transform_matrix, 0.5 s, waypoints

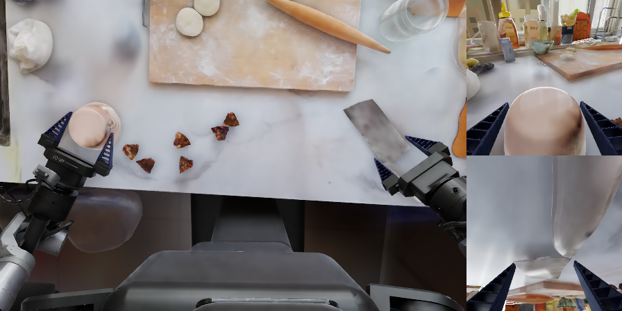R 185 -353 16, 40 31 -87, -61 80 0, 86. L 249 347 48, 88 -46 -5, -46 -89 0, 103. Camera 294 -8 849, -14 3 -99, -1 -100 -3
right matrix: -0.689 -0.605 0.398 0.185 -0.523 0.796 0.306 -0.353 -0.502 0.003 -0.865 0.016; gripper: 0.086
left matrix: 0.041 -0.464 0.885 0.249 -0.026 -0.886 -0.463 0.347 0.999 -0.004 -0.049 0.048; gripper: 0.103

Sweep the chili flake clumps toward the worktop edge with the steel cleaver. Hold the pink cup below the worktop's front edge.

right matrix: -0.690 -0.605 0.398 0.185 -0.522 0.797 0.305 -0.353 -0.502 0.003 -0.865 0.013; gripper: 0.085
left matrix: 0.041 -0.463 0.885 0.249 -0.023 -0.886 -0.463 0.347 0.999 -0.002 -0.047 0.045
